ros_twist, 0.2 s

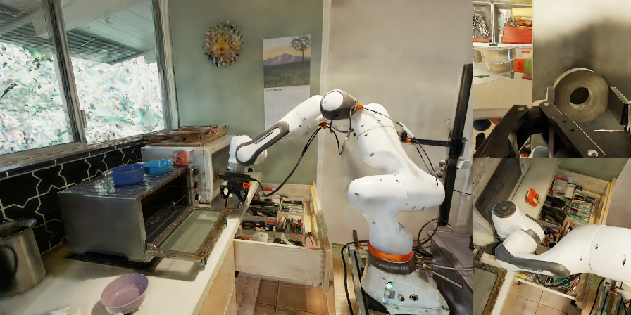R 603 -202 257, 9 16 -98, 99 12 11, 59. Camera 198 756 737, 35 -91 -22, -93 -35 -4

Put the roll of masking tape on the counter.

twist: {linear: {x: 0.000, y: -0.001, z: -0.007}, angular: {x: 0.00, y: 0.01, z: -0.02}}
gripper: {position: 0.025}
